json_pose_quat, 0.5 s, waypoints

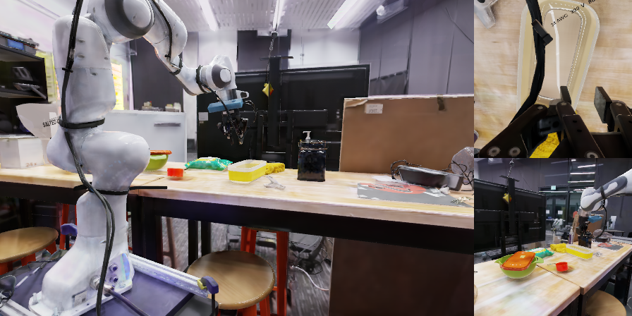R 560 -100 169, 20 -11 -97, -17 98 -15, 32. Camera -391 -571 232, 89 44 -13, 44 -90 1
{"arm": {"position": [0.560, -0.100, 0.169], "rotation": [0.095, -0.090, 0.989, -0.065], "gripper": 0.032}}

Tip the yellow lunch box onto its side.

{"arm": {"position": [0.563, -0.201, 0.143], "rotation": [0.003, -0.009, 0.999, 0.041]}}
